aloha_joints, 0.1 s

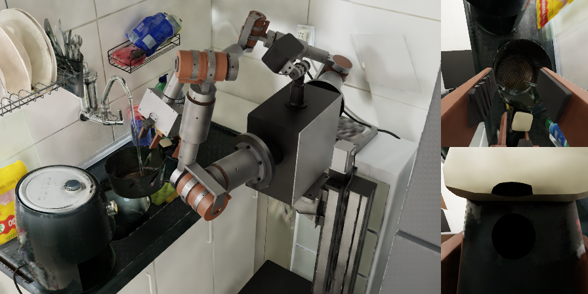R joints 21 110 4 -63 92 66 40, 292 205 175, 22 50 -84, 87 -49 -6, 43. L joints -102 93 61 -122 -160 69 -132, 289 325 287, 28 38 -88, 96 -15 24, 45. Camera -672 1269 1168, 48 -67 -56, -81 -59 0
[-1.781, 1.625, 1.066, -2.130, -2.801, 1.205, -2.303, 0.63, 0.370, 1.912, 0.068, -1.100, 1.599, 1.150, 0.701, 0.59]

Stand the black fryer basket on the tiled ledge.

[-1.781, 1.625, 1.066, -2.130, -2.801, 1.205, -2.303, 0.61, 0.557, 1.896, -0.035, -1.211, 1.767, 1.170, 0.916, 0.00]
